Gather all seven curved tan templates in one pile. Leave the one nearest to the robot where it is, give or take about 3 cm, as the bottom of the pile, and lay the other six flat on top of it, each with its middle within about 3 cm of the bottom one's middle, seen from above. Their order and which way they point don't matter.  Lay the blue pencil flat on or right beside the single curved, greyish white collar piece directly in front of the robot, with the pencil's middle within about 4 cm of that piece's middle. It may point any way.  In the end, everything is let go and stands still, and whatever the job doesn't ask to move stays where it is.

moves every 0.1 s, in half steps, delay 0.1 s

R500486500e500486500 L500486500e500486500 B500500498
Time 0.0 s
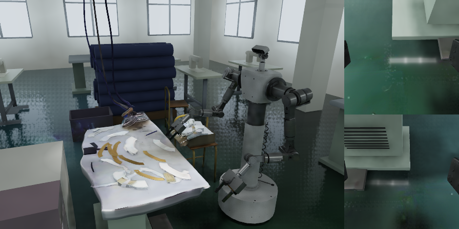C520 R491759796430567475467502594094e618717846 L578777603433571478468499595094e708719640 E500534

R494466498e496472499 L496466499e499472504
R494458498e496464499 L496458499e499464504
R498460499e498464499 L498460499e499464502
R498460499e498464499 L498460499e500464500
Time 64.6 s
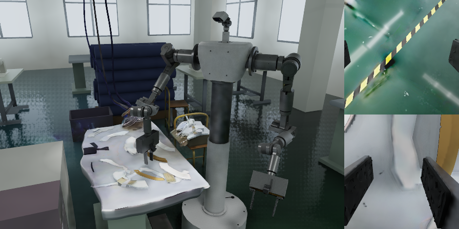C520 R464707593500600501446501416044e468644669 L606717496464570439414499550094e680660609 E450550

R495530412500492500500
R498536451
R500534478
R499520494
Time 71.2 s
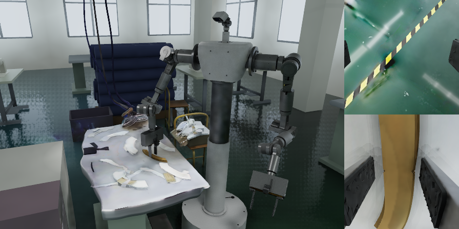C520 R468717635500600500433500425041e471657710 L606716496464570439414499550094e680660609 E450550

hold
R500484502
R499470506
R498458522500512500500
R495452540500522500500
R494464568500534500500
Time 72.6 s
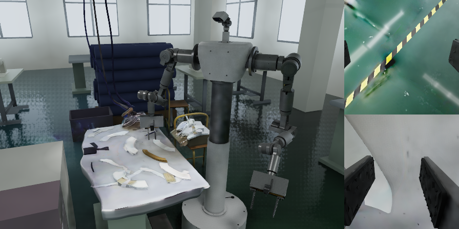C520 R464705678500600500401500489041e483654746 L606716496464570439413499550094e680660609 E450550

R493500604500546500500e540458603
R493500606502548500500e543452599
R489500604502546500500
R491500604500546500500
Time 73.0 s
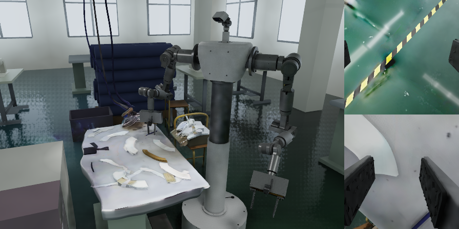C520 R461705699500600500403500524041e493646766 L606716496464570439413499550094e680660609 E450550

R493500604500548500500
R493504604502548498500
R493508604502546498500e560440560
R497520587500538500500e550448548
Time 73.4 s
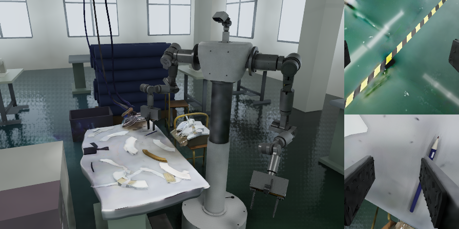C520 R459705720500600501417499556041e506636779 L606716496464570439413499550094e680660609 E450550

R498528569500528500500
R499530538500514500500
R501530518
R501516506
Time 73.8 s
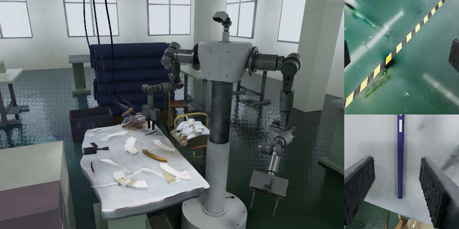C520 R458711732499600501428499569041e515629786 L606716496464570439414499550094e680660609 E450550

R500504502e493496505
hold
hold
hold
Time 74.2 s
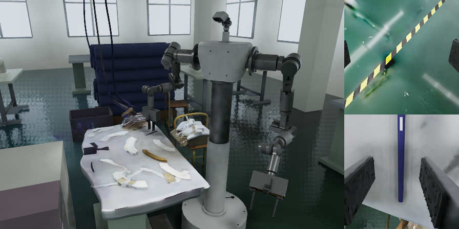C520 R458713733500600501428499569041e515629786 L606716496464570439414499550094e680660609 E450550

hold
R500502500
R498504500
R498506500
R498506500
R498506500
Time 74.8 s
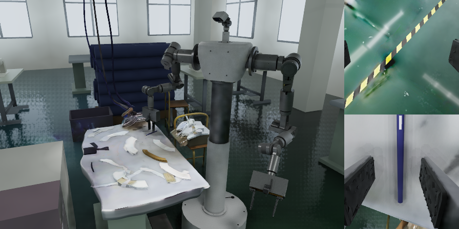C520 R458713733500600501428499570041e515629786 L606716496464570439414499550094e680660609 E450550

R498506498e487496506
R496506497e484496507
R496506499
R498506500
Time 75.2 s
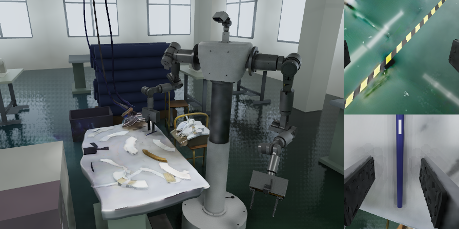C520 R458715732500600501428499569041e513628787 L606716496464570439414499550094e680660609 E450550

R498506500
R496508499
R496508499498500498500
R498506498
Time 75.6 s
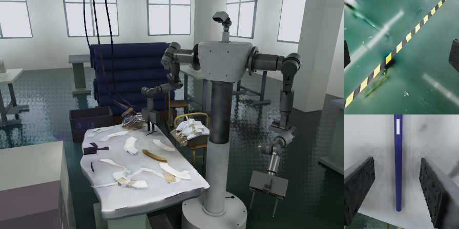C520 R458716733500600501428500569041e513629786 L606716496464570439414499550094e680660609 E450550

R498506500
R496506499
R498504500
R498504500e491496506
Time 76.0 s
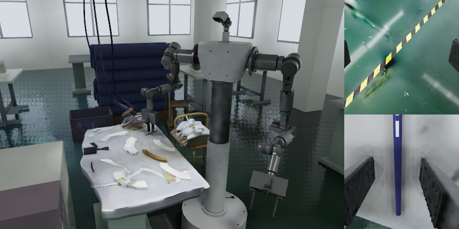C520 R457717732501600500428501570041e512629786 L606716495464570439414499550094e680660609 E450550

R500506500e491494506
R500506500
R500506500
R500506500
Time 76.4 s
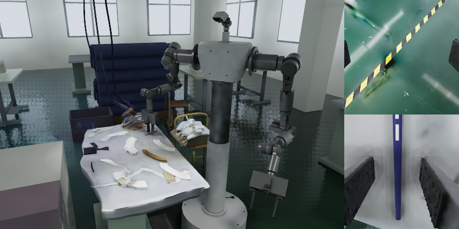C520 R457719732501600500428501569041e511629787 L606716495464570439414499550094e680660609 E450550

R500504500
hold
R500502500
R500504500
hold
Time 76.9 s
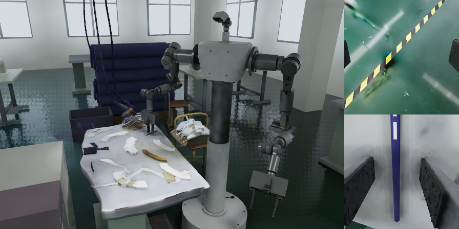C520 R457719732501600500428500569041e511629787 L606716495464570439414499550094e680660609 E450550

R500504500e491494506
Re490494508
R500502502
R500502500
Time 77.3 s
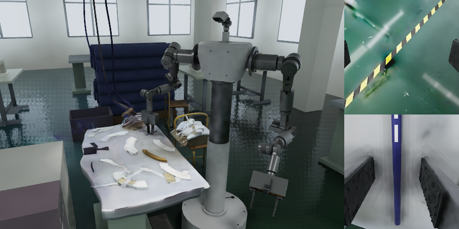C520 R457720732501600500428501569041e510629787 L606716495464570439414499550094e680660609 E450550

R500504500
hold
R500504500
R500500500
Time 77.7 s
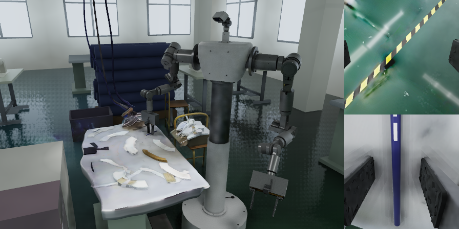C520 R457721732501600500428501569041e510628787 L606716495464570439414499550094e680660609 E450550

R500500500
R500500500
hold
R500500500500500500460
R500500502500500500460
R500500502500500500479
R500500500500500500495
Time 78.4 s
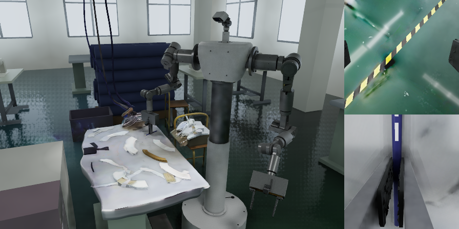C520 R457721732501600500428500569006e510628787 L606716495464570439414499550094e680660609 E450550

R500500500500500500495
R500500500500500500495
R500490500
R500478500
R500456500
R500440502
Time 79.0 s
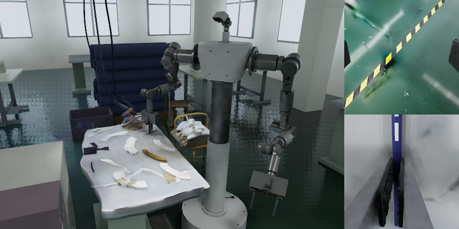C520 R457718732501600500428501569006e510628788 L606716495464570439414499550094e680660609 E450550

R500462502
R500490502
hold
hold
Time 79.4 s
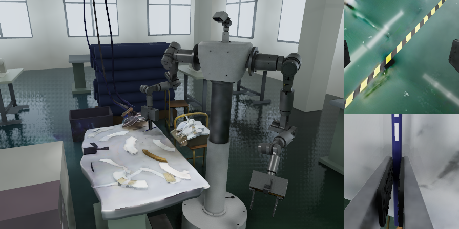C520 R457711732500600500428501569006e508626790 L606716495464570439414499550094e680660609 E450550

R505500485500490500495
R507498471500478500495
R511498451500462500495
R513498435500452500495
R514496429500450500495
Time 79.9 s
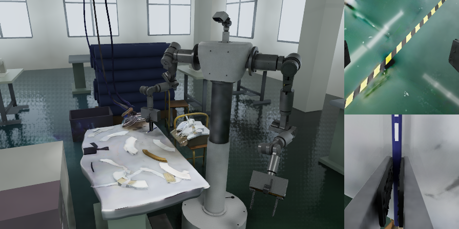C520 R459711725501600500415501553006e503628788 L606716495464570439414499550094e680660609 E450550

R514496431500450502495
R518496432500450502495e435524474
R520498432500450500495e435526468
R522498433498448500495
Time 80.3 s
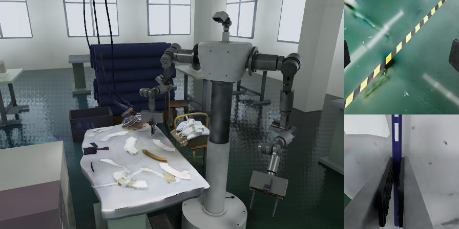C520 R463711710501600501402501519006e491634782 L606716496464570439414499550094e680660609 E450550

R526498433498450502495
R530498436500450502495
R531500436500450500495
R533500439500450500495
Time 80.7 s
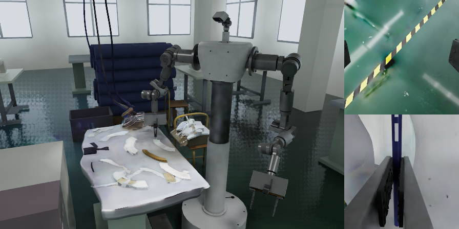C520 R470711697501600500402501481006e481641773 L606716496464570439414499550094e680660609 E450550

R537500440500450500495
R539504440498450500495
R541508440498450502495
R533516453500468502495
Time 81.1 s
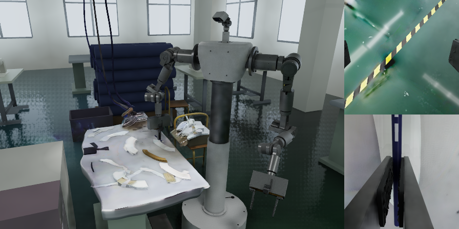C520 R477712685500600500416500445006e476647761 L606716496464570439414499550094e680660609 E450550

R527520460500484500495
R517520475500494500495
R511518486
R505512495
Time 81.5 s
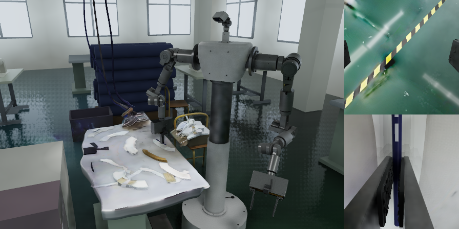C520 R482716678500600500423500436006e476651754 L606716496464570439414499550094e680660609 E450550

R502506498
hold
hold
hold
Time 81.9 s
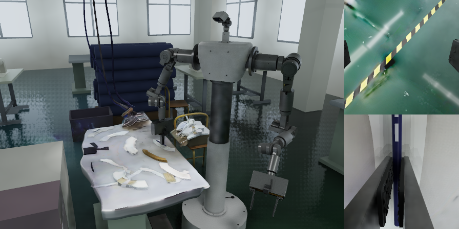C520 R482717678500600500423500436006e477651754 L606716496464570439414499550094e680660609 E450550

hold
R500500500500500500521
R500500500500500500521
R500500500500500500510
hold
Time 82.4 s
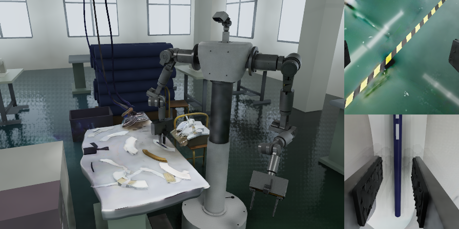C520 R482717678500600500423500436026e477651753 L606716496464570439414499550094e680660609 E450550

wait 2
R498486498
R499470494
R498446475500500500540
R497426461500500500540
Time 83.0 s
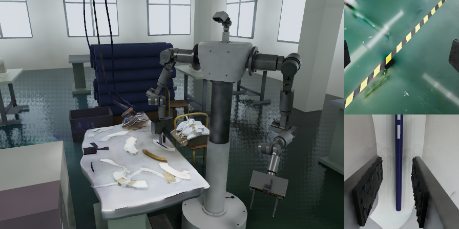C520 R482713677500600501423500436035e476652750 L606716496464570439414499550094e680660609 E450550

R497416426498500500540
R497414402498500500528
R498418386498500500515
R501422380
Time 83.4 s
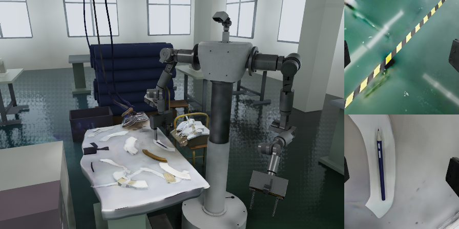C520 R482696662500600501423500436092e473657726 L606716496464570439414499550094e680660609 E450550

R501424380
R500424382
R500434396e479464366
R499442411e477460390
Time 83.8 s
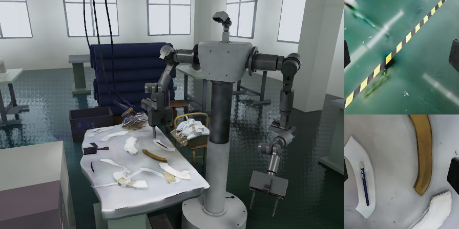C520 R482681637500600500423500436094e471655693 L606716496464570439414499550094e680660609 E450550

R499458437
R500470455
R500486480
R499496494
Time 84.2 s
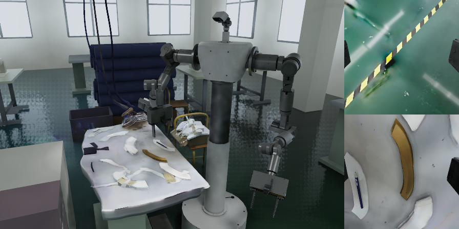C520 R482674625500600500423500436094e469649678 L606716496464570439413499550094e680660609 E450550

hold
hold
hold
hold
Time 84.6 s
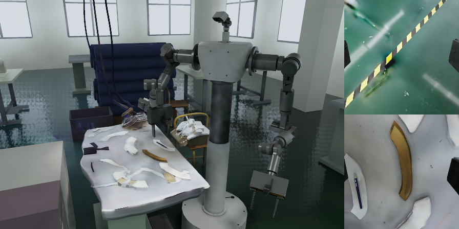C520 R482673625500600499423500436094e468649677 L606716496464570439413499550094e680660609 E450550

hold
hold
hold
hold
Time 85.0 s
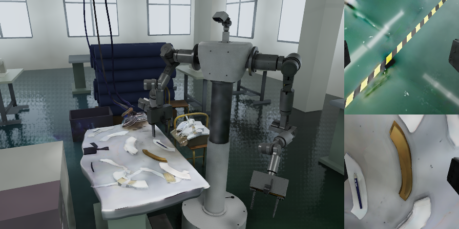C520 R482673625500600499423500436094e468649677 L606716496464570439413499550094e680660609 E450550

hold
hold
hold
hold
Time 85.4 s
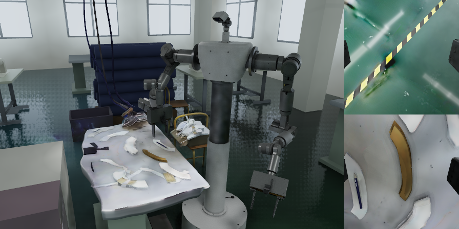C520 R482673625500600499423500436094e468649677 L606716496464570439413499550094e680660609 E450550

done
